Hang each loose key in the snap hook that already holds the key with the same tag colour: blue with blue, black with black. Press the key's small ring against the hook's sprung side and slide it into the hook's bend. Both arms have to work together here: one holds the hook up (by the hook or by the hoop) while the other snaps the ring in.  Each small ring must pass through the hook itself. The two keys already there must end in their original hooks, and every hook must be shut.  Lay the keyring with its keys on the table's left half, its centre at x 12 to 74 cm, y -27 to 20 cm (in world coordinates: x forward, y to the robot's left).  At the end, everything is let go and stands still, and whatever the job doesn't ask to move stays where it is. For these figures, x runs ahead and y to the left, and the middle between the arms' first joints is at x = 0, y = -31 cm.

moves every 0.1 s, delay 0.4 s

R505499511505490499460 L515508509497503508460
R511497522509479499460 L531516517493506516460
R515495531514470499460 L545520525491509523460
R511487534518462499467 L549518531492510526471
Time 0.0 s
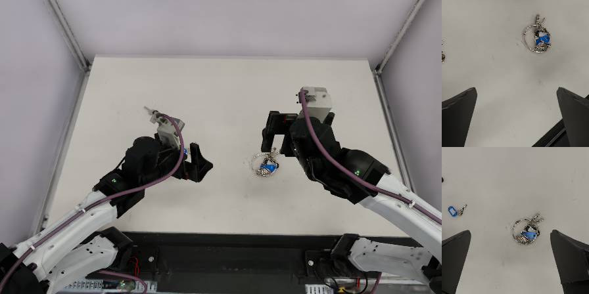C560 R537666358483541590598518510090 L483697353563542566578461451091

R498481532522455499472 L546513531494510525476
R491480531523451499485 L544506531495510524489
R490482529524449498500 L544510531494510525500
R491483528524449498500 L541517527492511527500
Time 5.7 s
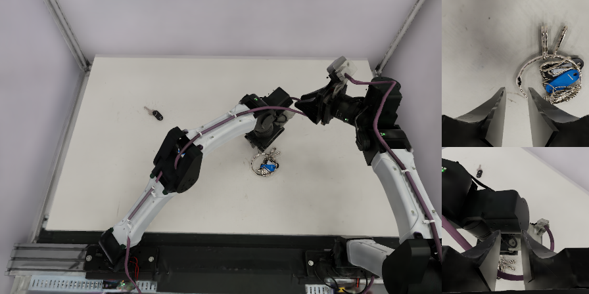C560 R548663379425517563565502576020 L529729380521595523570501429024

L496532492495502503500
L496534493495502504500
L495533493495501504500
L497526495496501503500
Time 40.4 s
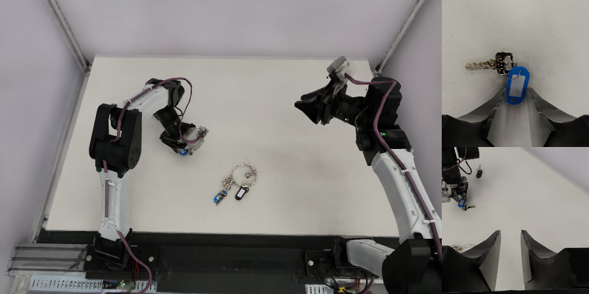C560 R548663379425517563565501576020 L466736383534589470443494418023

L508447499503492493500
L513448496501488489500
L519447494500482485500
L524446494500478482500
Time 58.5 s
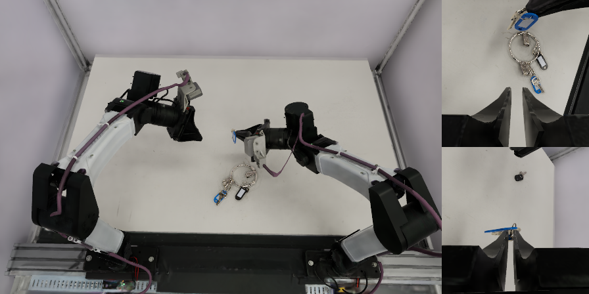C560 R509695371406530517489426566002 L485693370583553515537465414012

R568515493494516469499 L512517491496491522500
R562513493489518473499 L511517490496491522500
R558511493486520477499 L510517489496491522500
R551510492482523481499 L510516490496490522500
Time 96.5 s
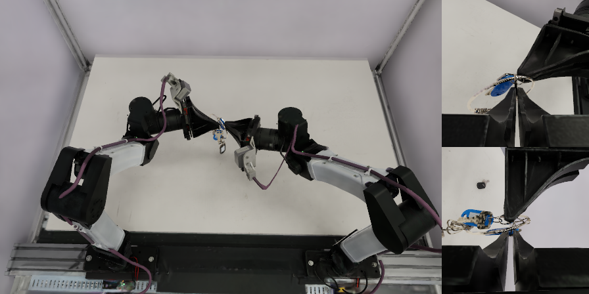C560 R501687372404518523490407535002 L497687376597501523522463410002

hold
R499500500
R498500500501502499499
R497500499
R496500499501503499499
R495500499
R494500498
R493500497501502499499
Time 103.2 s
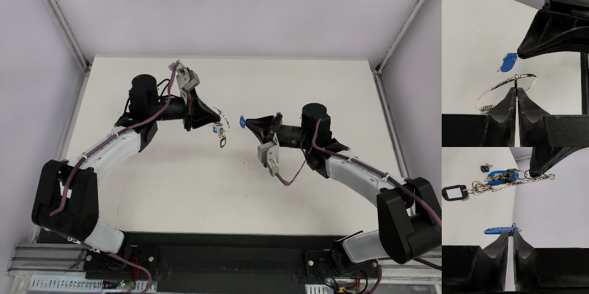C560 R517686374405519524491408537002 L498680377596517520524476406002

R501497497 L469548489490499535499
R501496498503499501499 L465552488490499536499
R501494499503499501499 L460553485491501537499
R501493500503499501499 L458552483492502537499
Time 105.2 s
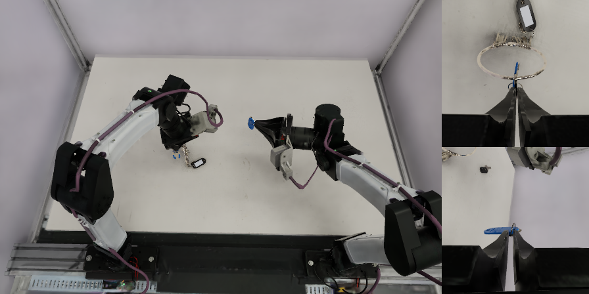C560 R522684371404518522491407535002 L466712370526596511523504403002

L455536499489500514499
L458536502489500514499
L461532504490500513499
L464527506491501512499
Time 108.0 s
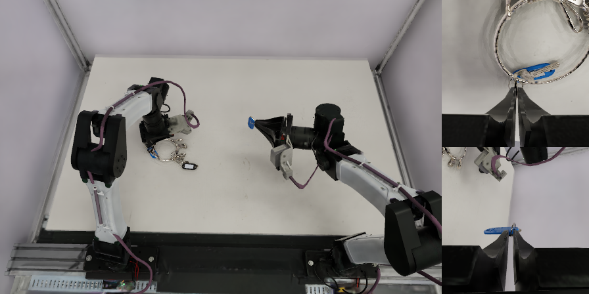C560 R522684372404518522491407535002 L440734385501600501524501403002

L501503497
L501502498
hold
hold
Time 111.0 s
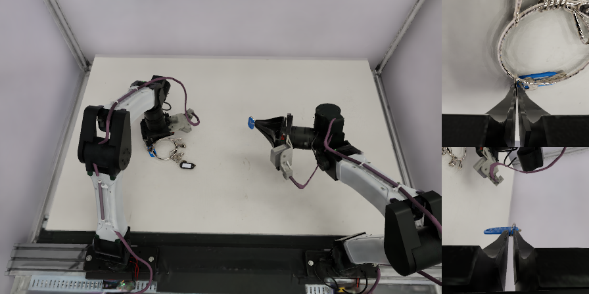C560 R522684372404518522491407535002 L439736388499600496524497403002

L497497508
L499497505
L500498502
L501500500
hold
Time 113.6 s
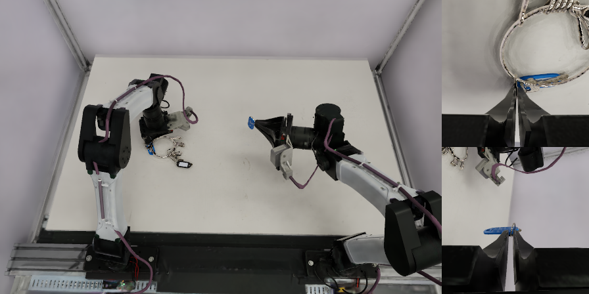C560 R522684372404518522491407535002 L438737391500600498524498403002

L500500500500500500514
L500500500500500500508
L500500500500500500506
hold
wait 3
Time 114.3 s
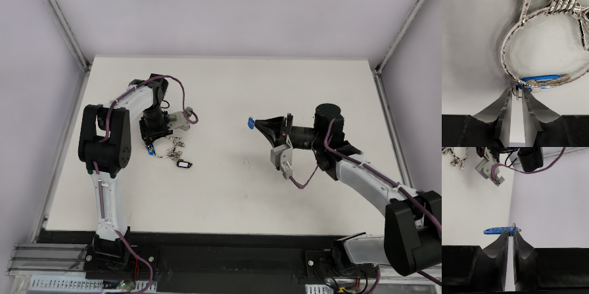C560 R522684372404518522491407535002 L438737391500600498524498403010

hold
L500499499
L500497499
L500496499
L500496499
L500496499
L500496499
L500496499
L500496499
L500496500
L500497500
L500497500
L500497501
L501497501
L501497502
L501497502
L501497502
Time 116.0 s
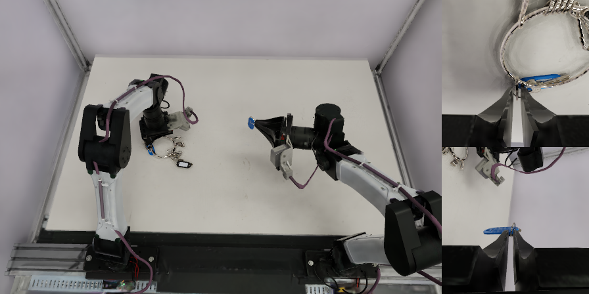C560 R522684372404518522491407535002 L438737391500600497524498403008

L501497503
L501497503
L501497503
L501497503
L501497503
L501497503
L501497503
L501497503
L500498502
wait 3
L500498499
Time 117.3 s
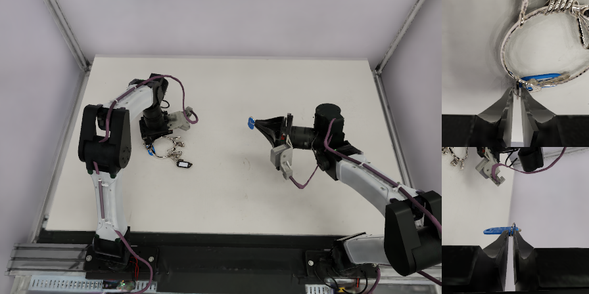C560 R522684372404518522491407535002 L438737391500600497524498403008

L500497499
L500497498
L500497498
L500498498
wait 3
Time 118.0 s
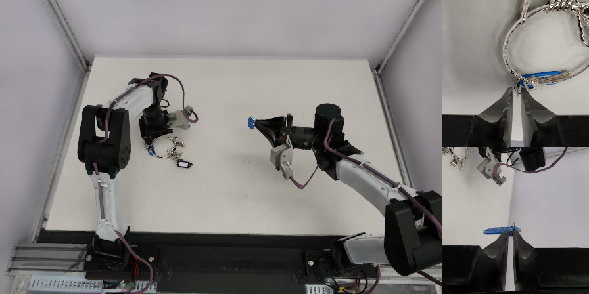C560 R522684372404518522491407535002 L438736391500600498524499403008

hold
L500502499
L501503500
L500503500
L500503500
L500503499
L500503499
L500503499
L500503499
L500503499
L500503499
L500503499
L500503499
L500503499
L500503499
L500503499
L500502499
L500502499
L500502499
L500502499
L500502499
L500502499
L500502499
L500502499
L500502499
L500502499
L500502499
L500502499
L500503499
L500504499
L500503499
L500502500
L500502500
hold
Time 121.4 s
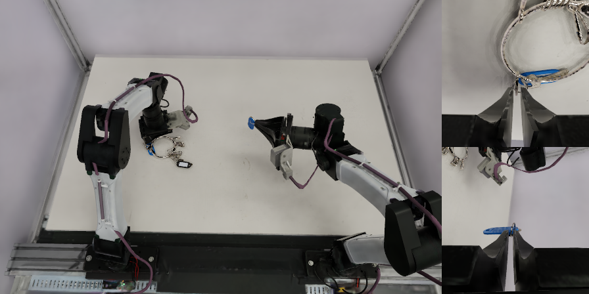C560 R522684372404518522491407535002 L438735391500600498524498403008

hold
hold
hold
hold
hold
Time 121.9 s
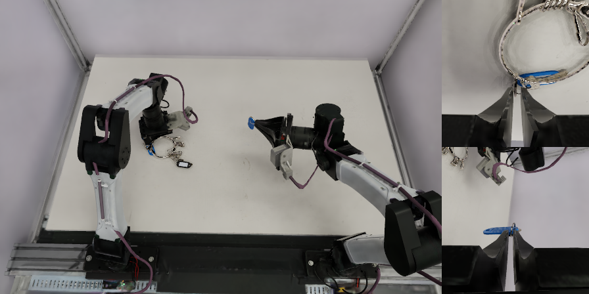C560 R522684372404518522491407535002 L438736390500600497524498403008

hold
hold
L500499500
L500497500
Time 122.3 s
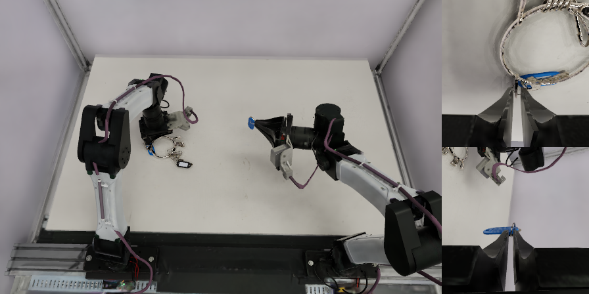C560 R522684372404518522491407535002 L438736391500600498524498403008

L500498500
L500498500
L500498500
L499497500
L500498500
L500498500
L500498500
L500498500
L500498500
L500498500
L500498500
L500498501
L500498501
L500498501
L500498501
L500498501
L500498502
L500498502
L500498502
L500498502
L501498502
L501498502
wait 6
L500499500
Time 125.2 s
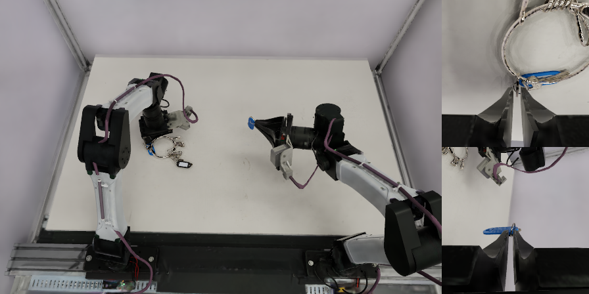C560 R522684372404518522491407535002 L438736391500600498524498403008

hold
hold
hold
hold
L500499500500500500492
L500499500500500500492
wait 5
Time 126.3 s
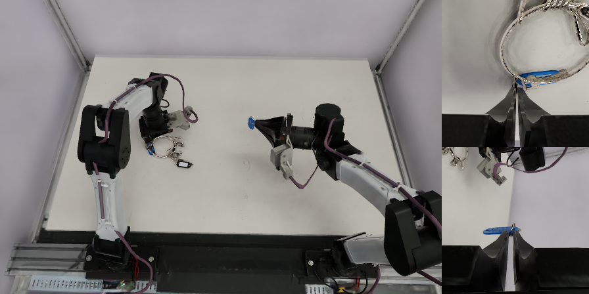C560 R522684372404518522491407535002 L438736391500600498524498403002

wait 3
L500495500
L500490500
L501484500500499499499
L503481499501499497499
L509477497501497494499
L514474494502495490499
L520469494502492486499
L524467493503490483499
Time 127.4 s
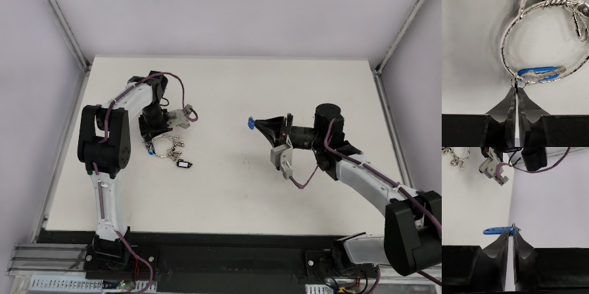C560 R522684372404518522491407535002 L438734391500600498524498403002

L527467493503489482499
L527469492502488481499
L528469492501488480499
L528470492501488480499
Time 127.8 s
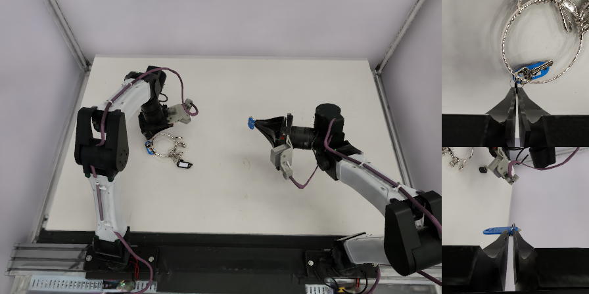C560 R522684372404518522491407535002 L441728390507600499527497404002

L529469493502488479499
L530468493503488478499
L533469491503489475499
L536472490502490473499
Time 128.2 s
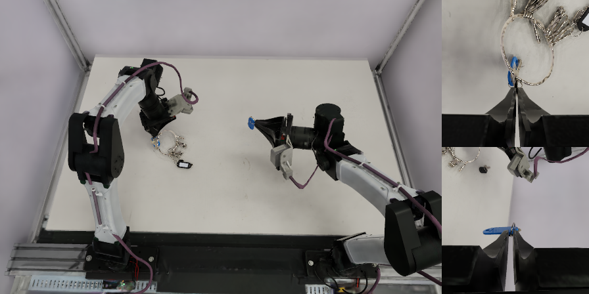C560 R522684372404518522491407535002 L447721388521598502534494406002

L539476489502491471499
L541478490502492470499
L543477491503493468499
L545474493504493467499
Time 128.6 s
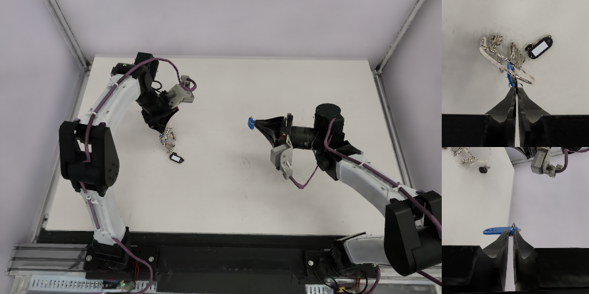C560 R522684372404518522491407535002 L456710386539592508542490410002

L547471494505494467499
L548470495506495466499
L549468496507495466499
L549467496507496466499
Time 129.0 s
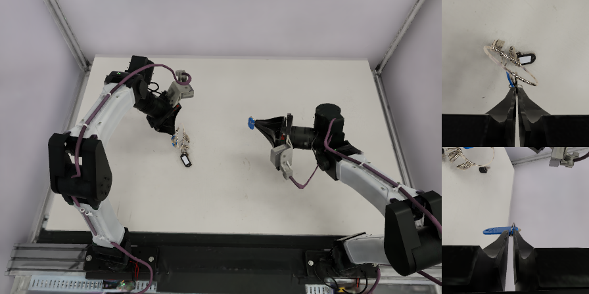C560 R522684372404518522491407535002 L465705381559580512546479414002

L547466498508497467499
L544464499509498467499
L538467501510499468499
L534468502512501470499
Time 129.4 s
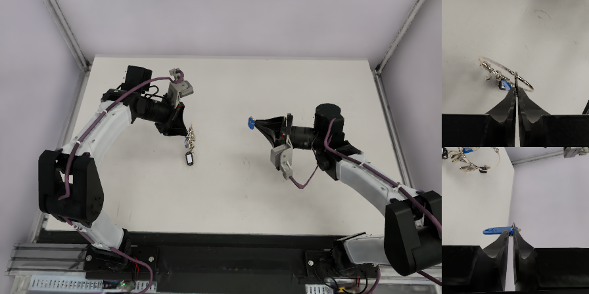C560 R522684372404518522491407535002 L476700377576561520547469417002

R498501501 L529470504514503472499
R496501501 L526470504516505473499
R490502503 L524472503516505474499
R484503504 L522478502515506475499
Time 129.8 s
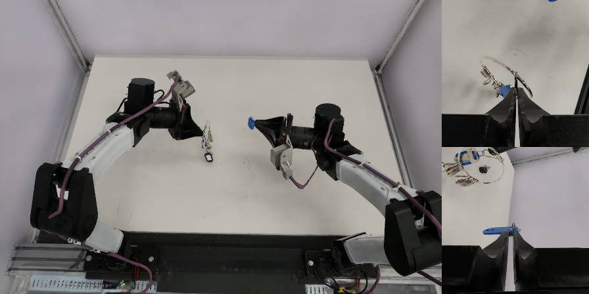C560 R522684372404518522491407535002 L487695375588539526542460418002

R480503506 L516484500512505482499
R478501507 L509485498511503488499
R481498508 L504485497509502492499
R487495507502502501499 L502489496507501495499
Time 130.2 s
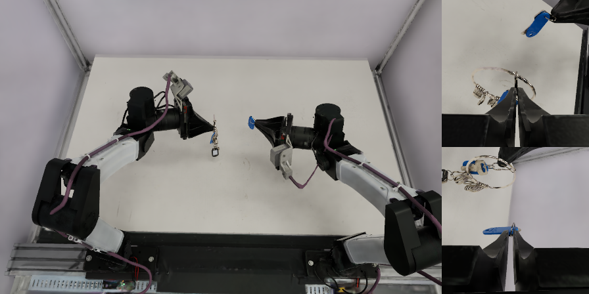C560 R521684372404518522491407535002 L494690376595516527531459414002

R488495506 L501495496505501496499
R489495505 L500499496504500497499
R487496506 L500500497503500498499
R487497506 L500499499503500499499
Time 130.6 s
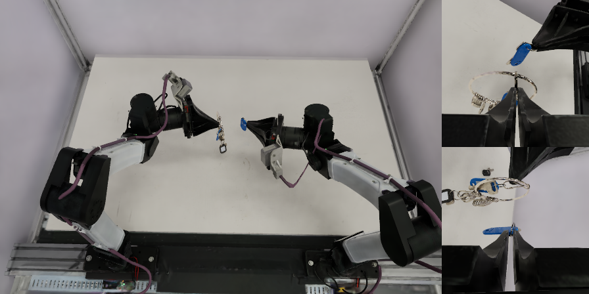C560 R516687373404519522490408537002 L497687377597504525525461411002

R487497505 L501497501
R488496504 L500498501
R491495503 L500500501
R493495503
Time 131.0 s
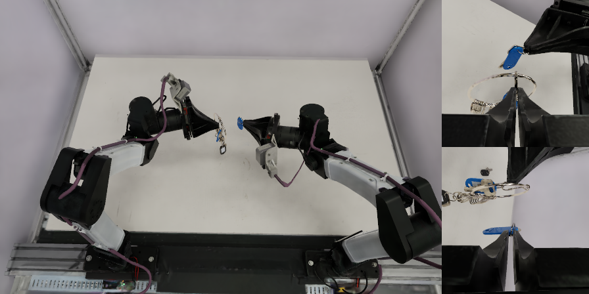C560 R514687374405519523490407536002 L497687376597502525523462410002

R495495503 L500502501
R495495503 L500502501
R495495502 L500502501
R495495502 L500502501
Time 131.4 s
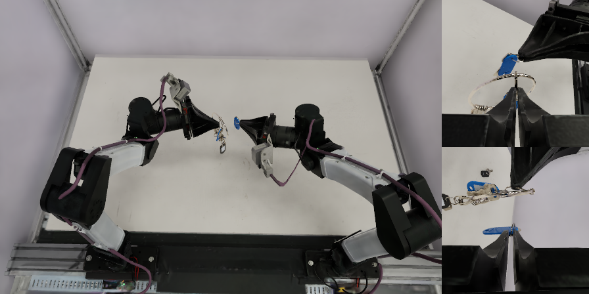C560 R512688374405520523490408537002 L497686376597500524523464409002

R495495501
R497497501
R499499501
R500500501
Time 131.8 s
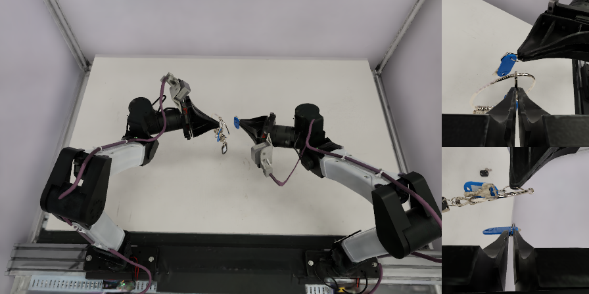C560 R511687375405519523490407536002 L497686376597500524523464409002

hold
hold
hold
hold
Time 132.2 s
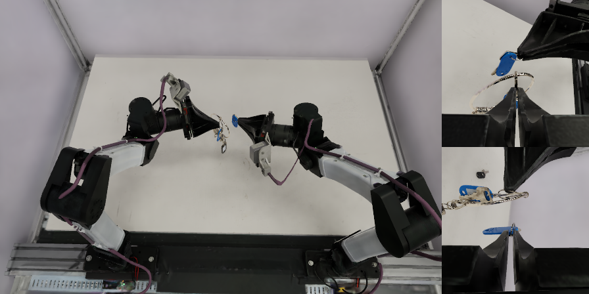C560 R510686375404518523491407535002 L497686376597500524523464410002

hold
hold
hold
hold
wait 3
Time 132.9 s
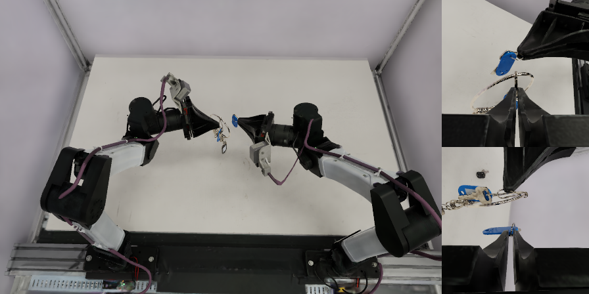C560 R510686375404518523491407535002 L497687376597501524523464410002

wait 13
R495501498
R490502496
R490502497
R490502497
R492500499
R491499500
R492498499
R492498500
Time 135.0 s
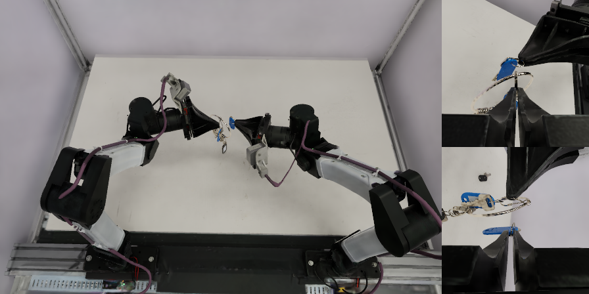C560 R508687374404519522490407536002 L497687376597501524523464410002

R493497500
R493496500
R494496500
R496495501
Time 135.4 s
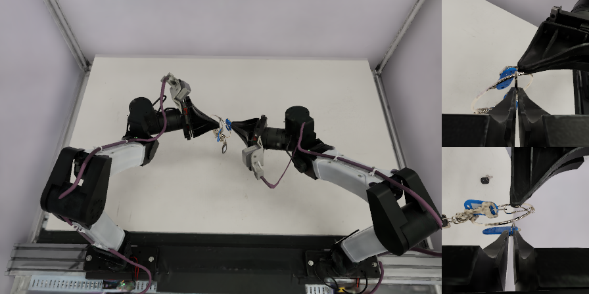C560 R506688373404520522489407536002 L497687376597501524523464410002

R497495502
R497495502
R498495501
R498496501
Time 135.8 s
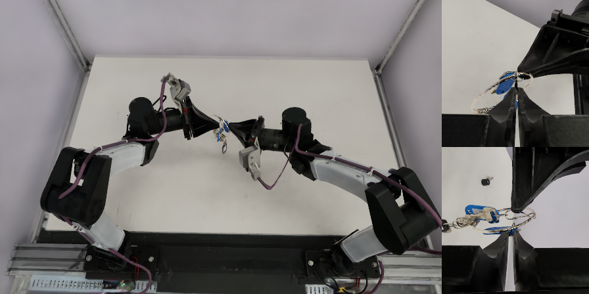C560 R504689373405520522489407536002 L497687376597501524523464410002

R499496500
R499497500
hold
hold
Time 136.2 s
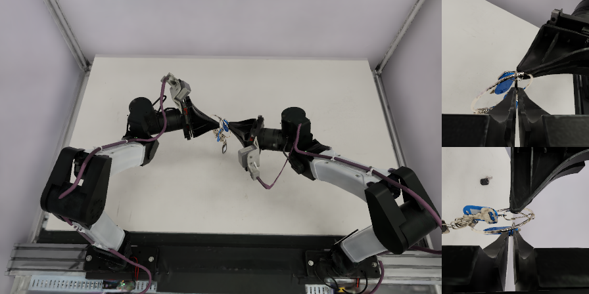C560 R504688373405519523490407536002 L497687376597501524523464410002

hold
hold
hold
R499501499
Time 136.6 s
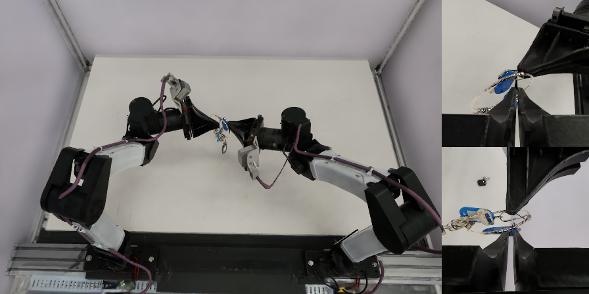C560 R503687373404518523491407535002 L497687376597501524523464410002

R497501499
R496501498501500499499
R495501499
R496500499501501499499
R495500499
R494500498502501499499
R492500496
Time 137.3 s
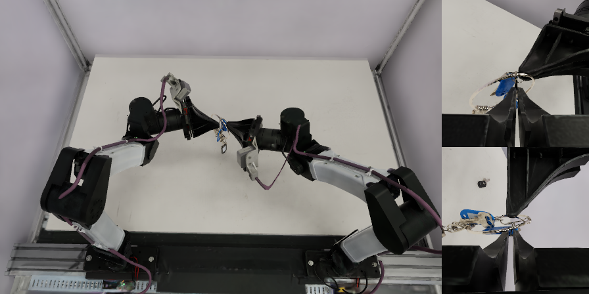C560 R502687373404518523491407535002 L497687376597501524523464410002

R493500496
R494500496 L500499498
R495500496 L501499498
R495500496 L501499498
